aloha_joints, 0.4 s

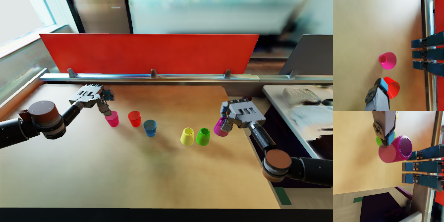R joints 146 -59 -6 94 -40 -66 -74, 602 -298 158, 8 0 -100, -89 45 -7, 40, tips -98 -61 139, -111 -128 142, -72 -125 131, -45 -140 126. L joints -155 -59 -6 84 27 -44 77, 696 327 172, 5 -7 -100, 93 36 2, 91, tips -102 50 143, -128 161 144, -98 175 142, -67 185 140. Torso joints 503. Base. Head 0 45. Camera 129 1 721, 71 0 -71, 0 -100 0
[-2.713, -1.028, -0.100, 1.461, 0.464, -0.767, 1.348, 0.63, -0.102, 0.050, 0.143, -0.128, 0.161, 0.144, -0.098, 0.175, 0.142, -0.067, 0.185, 0.140, 2.552, -1.036, -0.106, 1.641, -0.699, -1.144, -1.284, 0.28, -0.098, -0.061, 0.139, -0.111, -0.128, 0.142, -0.072, -0.125, 0.131, -0.045, -0.140, 0.126, 0.503, 0.000, 0.000, 0.000, 0.000, 0.785]

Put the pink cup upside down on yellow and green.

[-2.596, -1.053, -0.197, 1.365, 0.599, -0.678, 1.395, 0.64, -0.102, 0.050, 0.143, -0.128, 0.161, 0.144, -0.098, 0.175, 0.142, -0.067, 0.185, 0.140, 2.473, -1.068, -0.141, 1.472, -0.827, -1.110, -1.140, 0.27, -0.099, -0.061, 0.139, -0.111, -0.129, 0.142, -0.072, -0.126, 0.131, -0.045, -0.140, 0.126, 0.503, 0.000, 0.000, -0.001, 0.000, 0.784]
